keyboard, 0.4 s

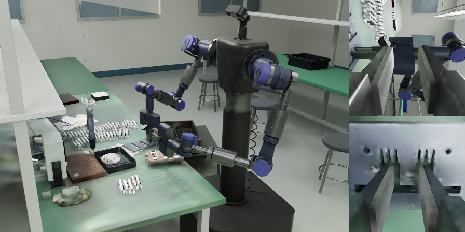R -150 878 1994, -2 100 -2, -68 0 74, 20. L -105 728 1751, -50 1 87, -1 -100 0, 20. Camera 903, 0 34 94, 100 0 0

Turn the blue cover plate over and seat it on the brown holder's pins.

R> f4 x1 L> x1
